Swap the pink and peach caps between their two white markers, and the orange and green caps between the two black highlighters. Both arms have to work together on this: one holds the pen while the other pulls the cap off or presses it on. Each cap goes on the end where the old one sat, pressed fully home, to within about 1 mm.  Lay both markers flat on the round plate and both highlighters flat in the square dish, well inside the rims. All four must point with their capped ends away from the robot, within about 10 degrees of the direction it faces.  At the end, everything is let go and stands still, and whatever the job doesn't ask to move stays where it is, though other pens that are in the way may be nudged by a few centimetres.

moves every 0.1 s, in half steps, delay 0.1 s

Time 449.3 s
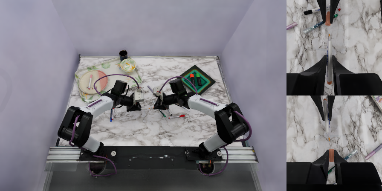C560 R521717359415552502503502600011 L505719357584553504505499400013

L500494502
hold
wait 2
R498498494
R493498490502496502490 L500502498
R493498490
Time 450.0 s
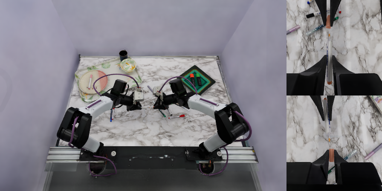C560 R521717359415552502503502600011 L505718357585553504505500400013

R493498490 L504504496
R495500490500496500490 L504504494500502500490
R495500488 L506504494
R497502486 L507506491
R499502490 L507506491
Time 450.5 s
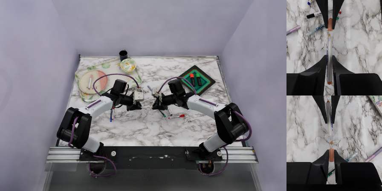C560 R519717357414551501501501600011 L505717358585552505505501400013

R501500492 L505506490
R504500494 L505508490
R504502496 L503510490
R504502494 L503510490
R504500496 L503510490
R504502494 L501510490
